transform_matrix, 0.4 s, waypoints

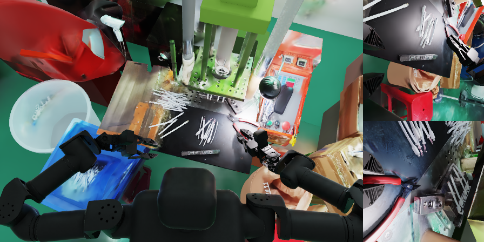R 388 -261 16, 71 42 -57, 51 -86 1, 15. L 282 134 104, 0 -82 -57, -100 0 0, 36. Camera 2 2 1146, 37 2 -93, 0 -100 -2
right matrix: 0.483 0.511 0.711 0.388 0.295 -0.860 0.417 -0.261 0.825 0.009 -0.566 0.016; gripper: 0.015
left matrix: -0.002 -1.000 -0.003 0.282 -0.575 0.004 -0.818 0.134 0.818 0.000 -0.575 0.104; gripper: 0.036

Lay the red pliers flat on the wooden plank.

right matrix: 0.484 0.512 0.710 0.368 0.287 -0.859 0.424 -0.249 0.827 -0.001 -0.563 0.042; gripper: 0.000
left matrix: -0.003 -1.000 -0.004 0.281 -0.575 0.004 -0.818 0.134 0.818 0.000 -0.575 0.104; gripper: 0.037
